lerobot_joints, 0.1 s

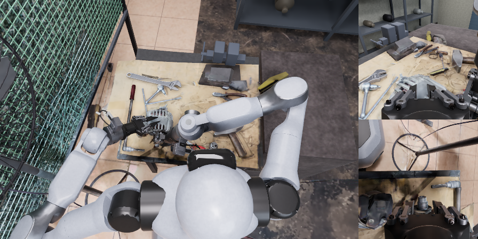R joints -151 -70 104 119 -5 -17 -49, 283 156 85, 6 50 -86, 10 86 50, 40. L joints 95 -26 -48 -124 -44 20 37, 377 155 149, 44 -76 -48, -87 -50 0, 21. Camera -37 57 1161, 38 0 -93, -4 -100 -1
{"right_j1.pos": -151.5, "right_j2.pos": -70.3, "right_j3.pos": 104.2, "right_j4.pos": 119.4, "right_j5.pos": -5.1, "right_j6.pos": -17.4, "right_j7.pos": -48.5, "right_grip.pos": 44, "left_j1.pos": 95.1, "left_j2.pos": -25.5, "left_j3.pos": -47.8, "left_j4.pos": -124.5, "left_j5.pos": -43.5, "left_j6.pos": 19.9, "left_j7.pos": 36.8, "left_grip.pos": 24}

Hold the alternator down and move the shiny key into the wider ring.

{"right_j1.pos": -151.7, "right_j2.pos": -71.1, "right_j3.pos": 103.6, "right_j4.pos": 118.5, "right_j5.pos": -5.3, "right_j6.pos": -17.8, "right_j7.pos": -48.3, "right_grip.pos": 44, "left_j1.pos": 94.8, "left_j2.pos": -25.6, "left_j3.pos": -46.5, "left_j4.pos": -123.9, "left_j5.pos": -43.0, "left_j6.pos": 19.2, "left_j7.pos": 36.3, "left_grip.pos": 23}
